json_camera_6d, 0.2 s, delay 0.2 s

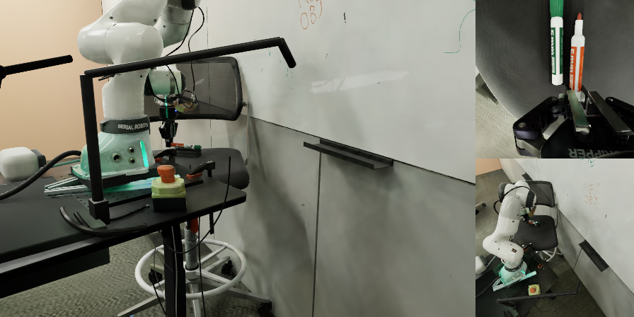R -296 -63 1717, 0 97 26, -29 25 -92, 18. Camera 385, 0 -96 -28
{"arm": {"position": [-0.296, -0.063, 1.717], "rotation": [0.956, 0.072, -0.284, -0.293, 0.248, -0.923], "gripper": 0.018}}

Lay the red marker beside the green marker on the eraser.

{"arm": {"position": [-0.298, -0.052, 1.724], "rotation": [0.956, 0.085, -0.281, -0.294, 0.259, -0.920], "gripper": 0.000}}
